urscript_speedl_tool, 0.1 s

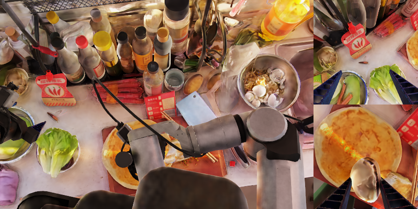R -26 1008 63, -7 99 9, 71 -1 70, 56. L -365 897 175, 31 83 47, 84 -1 -54, 103. Camera 1096, 0 98 22, 100 0 0

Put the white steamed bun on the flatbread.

speedl(in_tool([-0.002, 0.003, 0.021, 0.00, 0.00, 0.00]), a=5) # right
rq_move(126) # right
speedl(in_tool([0.000, 0.000, 0.000, 0.00, 0.00, 0.00]), a=5) # left
rq_move(0) # left
